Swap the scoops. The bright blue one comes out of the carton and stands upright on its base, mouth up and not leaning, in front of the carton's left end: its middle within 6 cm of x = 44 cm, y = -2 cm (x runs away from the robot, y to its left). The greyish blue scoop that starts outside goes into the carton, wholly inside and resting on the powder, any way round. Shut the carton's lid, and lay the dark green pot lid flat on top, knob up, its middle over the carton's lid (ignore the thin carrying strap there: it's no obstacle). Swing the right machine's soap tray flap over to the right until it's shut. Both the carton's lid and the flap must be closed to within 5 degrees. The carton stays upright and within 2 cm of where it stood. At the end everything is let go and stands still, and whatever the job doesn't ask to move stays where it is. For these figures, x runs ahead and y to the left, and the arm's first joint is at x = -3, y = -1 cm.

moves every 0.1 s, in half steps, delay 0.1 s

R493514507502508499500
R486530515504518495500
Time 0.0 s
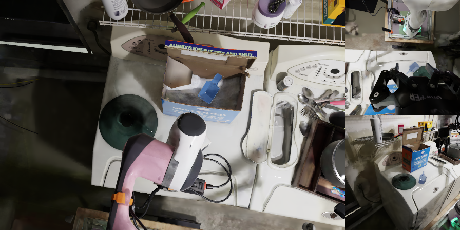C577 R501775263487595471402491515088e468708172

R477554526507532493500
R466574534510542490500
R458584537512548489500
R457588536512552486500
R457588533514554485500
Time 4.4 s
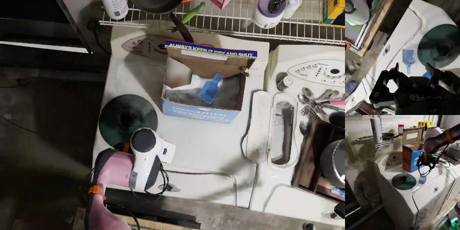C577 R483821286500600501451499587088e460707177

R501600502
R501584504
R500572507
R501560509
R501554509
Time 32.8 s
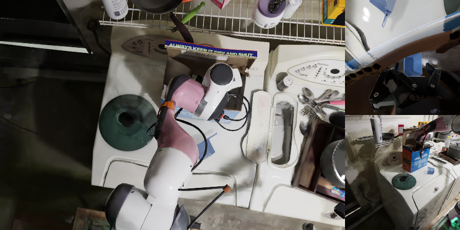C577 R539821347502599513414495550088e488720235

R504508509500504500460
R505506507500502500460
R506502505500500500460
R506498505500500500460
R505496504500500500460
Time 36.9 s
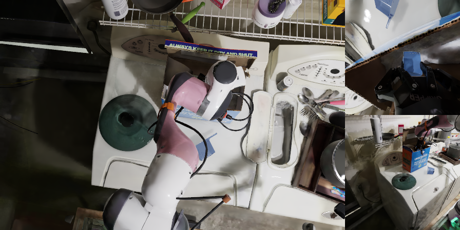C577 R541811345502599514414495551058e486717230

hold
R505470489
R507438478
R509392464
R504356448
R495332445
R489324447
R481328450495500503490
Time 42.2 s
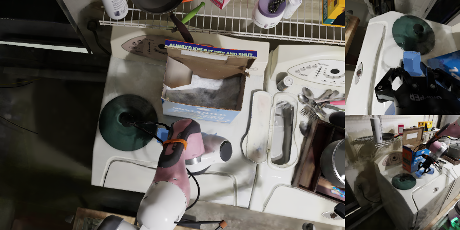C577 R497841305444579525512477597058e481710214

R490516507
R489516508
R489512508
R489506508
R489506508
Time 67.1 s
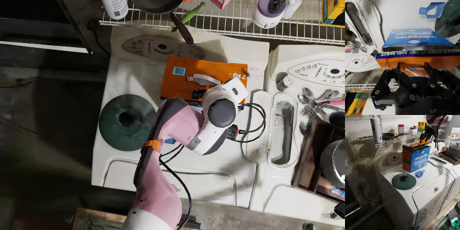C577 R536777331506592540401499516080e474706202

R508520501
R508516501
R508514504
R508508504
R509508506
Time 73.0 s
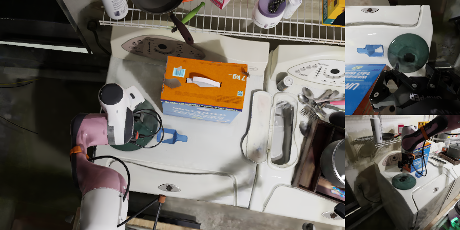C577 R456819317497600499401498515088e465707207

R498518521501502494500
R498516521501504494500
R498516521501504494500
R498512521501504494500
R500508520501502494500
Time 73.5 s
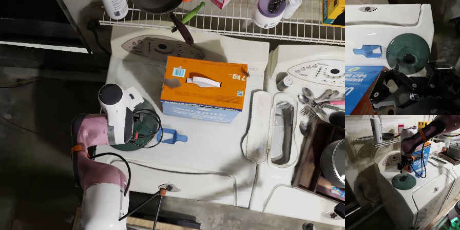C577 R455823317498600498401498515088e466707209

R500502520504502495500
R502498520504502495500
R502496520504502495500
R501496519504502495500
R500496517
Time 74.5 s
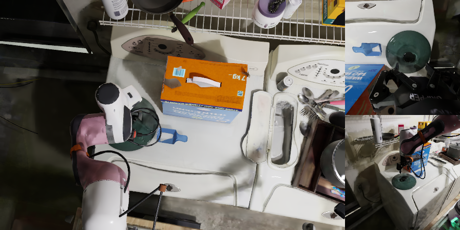C577 R455823320500600500401500515088e466707211

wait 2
R502498496
R502498496
R502498496
R502498496
R502498496
R502498496
R502498496
R502498496
R502498496
R502498496
R502498496
R502498496
R503526498
R503554498
R504582499
R503604505
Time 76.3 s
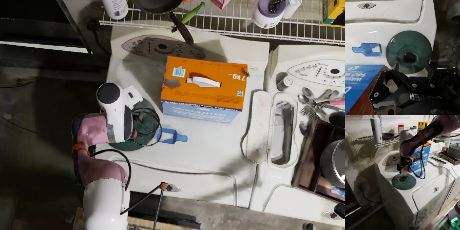C577 R455827319500600499401501515088e467708213

R500596510
R498586511
R495572513
R495564513
R494560512
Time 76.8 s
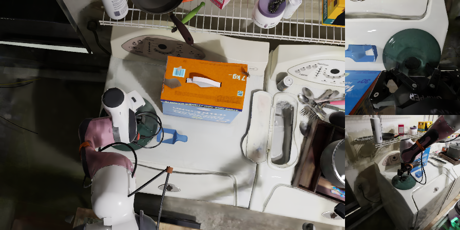C577 R456841319500600498401501515088e469710220

R494546509
R494532509
R493520507
R493512510
R491510509
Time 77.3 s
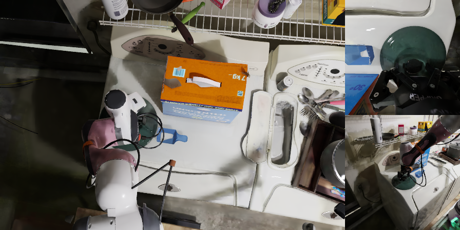C577 R456845319500600497401500515088e470712224

R493510507
R493510505503502500460
R494510502500502500460
R497506502500500500460
R498502501500500500460
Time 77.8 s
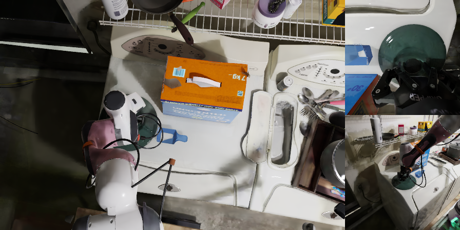C577 R455846320500600499401500516071e470712224

R501500502500500500460
R501498502500500500460
R501498502500500500460
R501498502500500500460
hold
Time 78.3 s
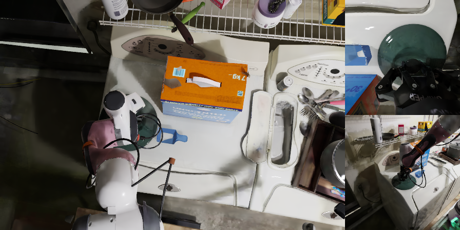C577 R455847320500600499401500515056e470712225

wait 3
R495482503
R492468506
R486454508
R481438511
R483440510
R486444505
R489452498
R491460494
R493462493
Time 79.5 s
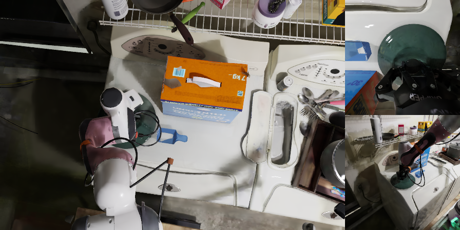C577 R454844322500600500401500515056e470712224

R491462494
R491466494
R492474496
R495486496
hold
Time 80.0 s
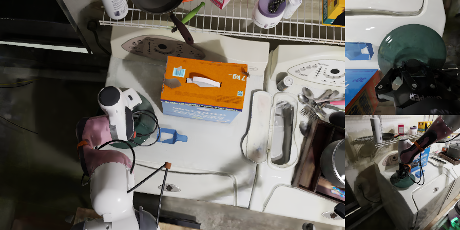C577 R453838322500600499401500516056e469711221

R502506499
R503510500
R503510500
R496476501
R488442504
R482394506
R479354508
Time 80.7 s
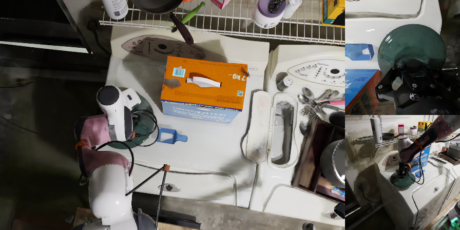C577 R452834321500600498401500517056e468710218

R483328507
R491318504
R497322502
R501328502
R503334505
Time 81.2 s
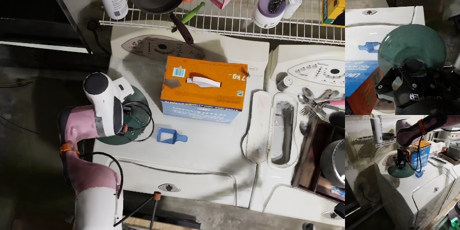C577 R449806321500600499401500516056e465707207

R506336508
R509338513
R513338515
R549360524
R583382534
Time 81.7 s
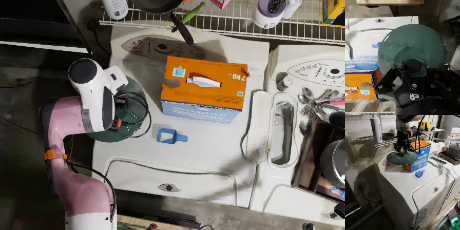C577 R449776320501600499401501516056e463706201

R608428541
R619468546
R619496550
R591510545
R591512545
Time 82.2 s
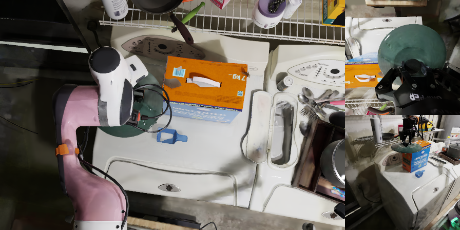C577 R465764322499600500401499516056e466706202

R593508544
R606504545
R595502540
R602502540
R607504539500500493490
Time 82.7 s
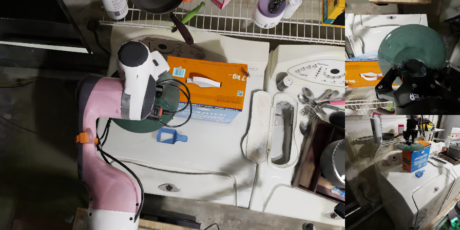C577 R478765326497600499401497516056e469707207

R616504542500500493490
R601504538498500494490
R604506539498500494490
R607508539498500494490
R615508541500500493490
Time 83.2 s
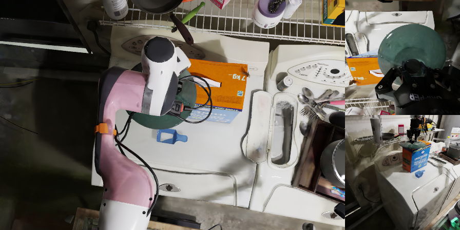C577 R494766329497600500401497516056e473708212

R600508537497500492490
R606508538497500492490
R608510538497500492490
R614510539500500493490
R617514540498500494490
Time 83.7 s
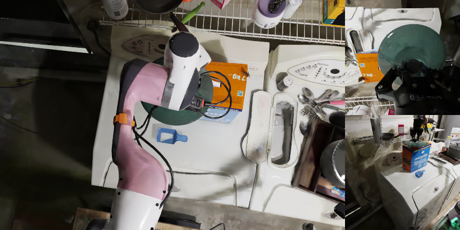C577 R507766332497600500401497515056e477710218

R616518538497500492490
R607526537497500492490
R594532536497500492490
R579532532497500492490
R568532530497500492490
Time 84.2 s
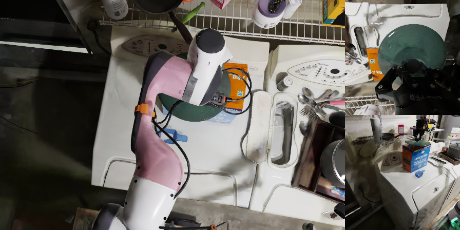C577 R521769336496600500401496515056e482713224

R560530526499500491490
R555528525499500491490
R552526522499500491490
R547526521500502490490
R544528520501502492490
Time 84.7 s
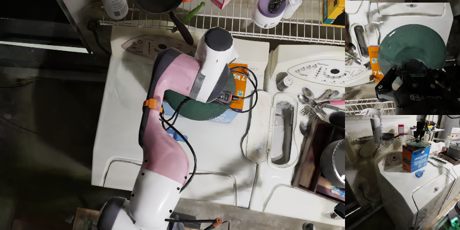C577 R525773337496600498401496515056e484715227

R541530520501500492490
R540532521503500490490
R538528519503500490490
R537524518503500490490
R535520514503500490490
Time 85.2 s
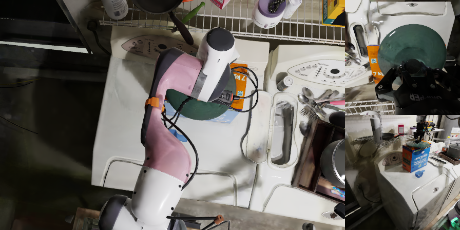C577 R526775338496600498401496515056e485716228

R535518514503502490490
R534518513503502490533
R534518513501502492533
R530518511501502492533
R521518505498500494526
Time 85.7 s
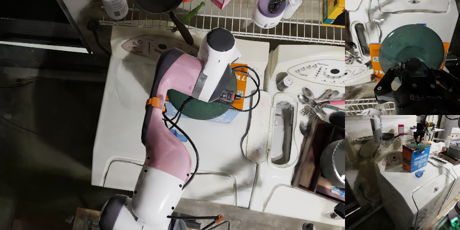C577 R529775339498600500401498516067e485716229

R510520503496500498516
R501520502497500500507
R500516503
R498510501
R497504500
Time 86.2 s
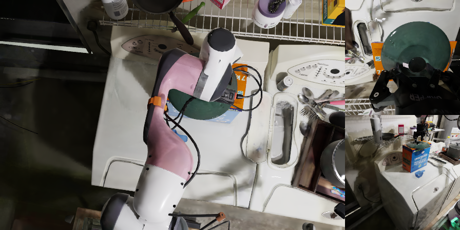C577 R531778340500600499401500516088e486717229

R496500498
R496498498
R496498498
R496498498
R496498498
R496498498
R496498498
R498498497
R498498497
R499498496
hold
R500468493
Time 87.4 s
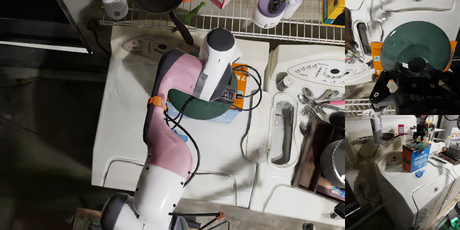C577 R531777340500600499401500515088e486716229

R499438488
R510412459498500494500
R520396429496498491500
R530426407493496487500
R537460397492494486500
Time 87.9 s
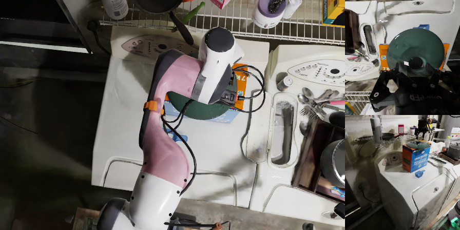C577 R532766336505600501401504516088e484714225

R538494392492492486500
R528512416493492490500
R529520420496492488500
R532520421498490487500
R537520410497490482500
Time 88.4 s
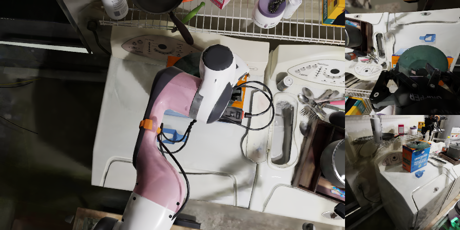C577 R539764319515599497402515513088e478709212

R528514426498492487500
R531516424500492486500
R534520424500490486500
R544526417499490481500
R534522434500492486500
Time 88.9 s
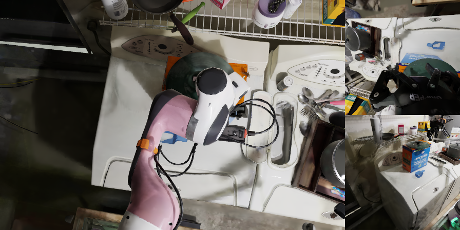C577 R545767307524597497403524510088e474706202

R537532439498492484500
R542542445500490483500
R551552444499488478500
R540542457498490484500
R539548465498492484500
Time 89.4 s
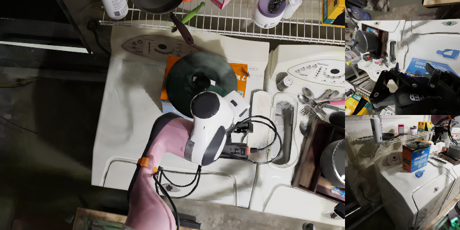C577 R553776295536593497407536505088e470705194

R541554475500492483500
R549564480500492480500
R541550485501496484500
R542556490502498486500
R544558500503498483500
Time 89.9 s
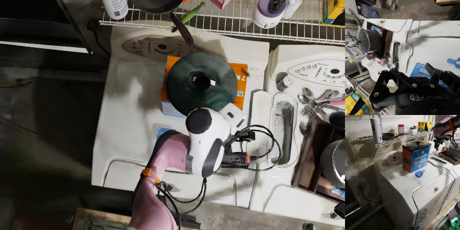C577 R558787292545589498411545500088e468705191

R552568504503498480500
R545556505502500486500
R547562508501500487500
R553564512502500486500
R559572514503498483500
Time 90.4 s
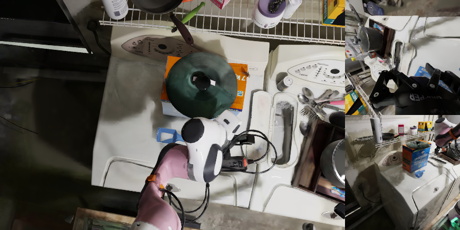C577 R563799291554584501416554497088e470705194

R553558512501500487500
R554564513501500487500
R559566514501500484500
R565574515502500482500
R555560512502502486500
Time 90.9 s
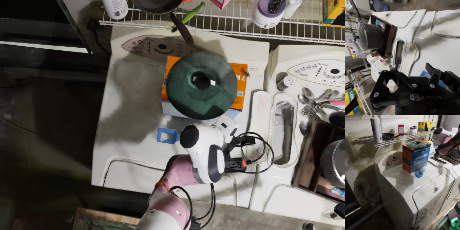C577 R569813292563578504422563493088e476706201

R556566514502502489500
R559568517503502488500
R556550517503502488500
R559554517503504490500
R560554519503504490500
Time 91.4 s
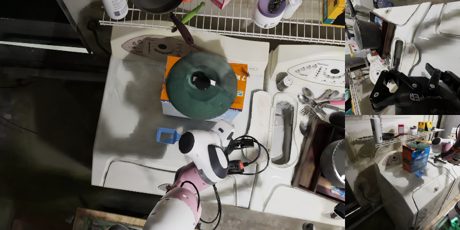C577 R572826291567574505426567492088e482708208

R557536518503504490500
R556538519503504493500
R553536519503504493500
R553534519503504493500
R552526517503504493500
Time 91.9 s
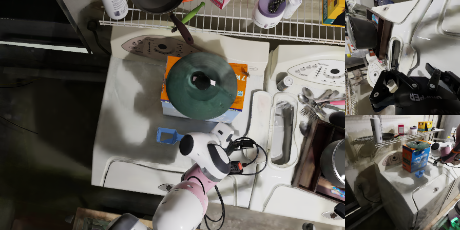C577 R574835292569572506428569491088e487711214

R549522517504506495500
R547518518504506495500
R546516516504506495500
R546514516502504496500
R546514516502504496500
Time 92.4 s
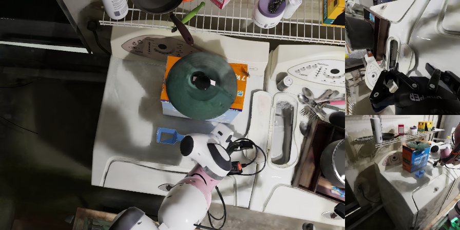C577 R575840292569572506428569492088e490712217

R546514516502504496500
R546514516504504495500
R545508515504504495500
R545504515503506493500
R545498515501506494500
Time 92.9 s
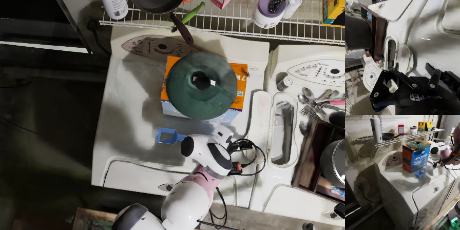C577 R575843292569573506428569492088e491713219

R543494516501504494500
R543494516501504494500
R542494514501504494500
R538496512501504494500
R529498509
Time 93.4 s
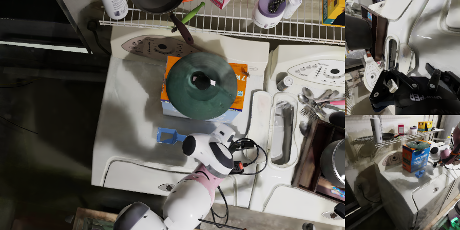C577 R577843293569572506428569493088e492714220

R518498504
R507498500
R502496496
R499496496
R497496495
